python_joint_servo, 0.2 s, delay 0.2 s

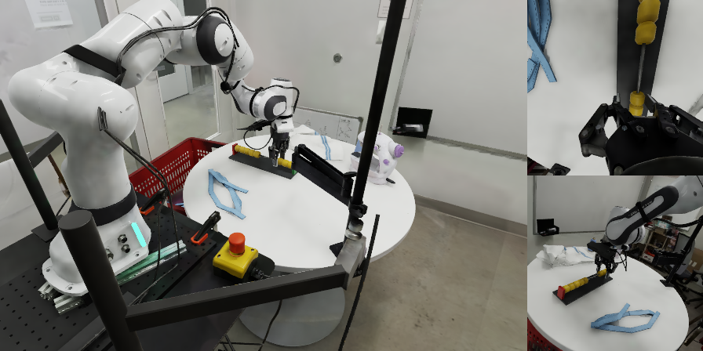R joints 5 66 -9 -76 11 141 84, 712 -24 48, -1 0 -100, 100 -1 -1, 56. Camera -259 -560 687, 71 45 -54, 53 -85 0
arm.servo_j([0.081, 1.144, -0.149, -1.335, 0.191, 2.462, 1.462])
arm.gripper.move(0.056)

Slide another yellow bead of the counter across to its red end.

arm.servo_j([0.078, 1.172, -0.144, -1.302, 0.194, 2.486, 1.463])
